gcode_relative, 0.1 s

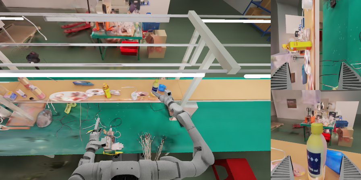R 687 -302 620, 90 26 -34, 27 -96 -1, 119. L 372 247 547, 94 -3 -33, -33 2 -94, 119. Camera -59 -32 1576, 62 -3 -79, -3 -100 2

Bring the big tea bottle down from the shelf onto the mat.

T1 G91 G1 X0.7 Y-0.3 Z1.0 A0.0 B0.0 C0.0 S119.7
T2 G91 G1 X0.0 Y0.0 Z0.0 A0.0 B0.0 C0.0 S119.2
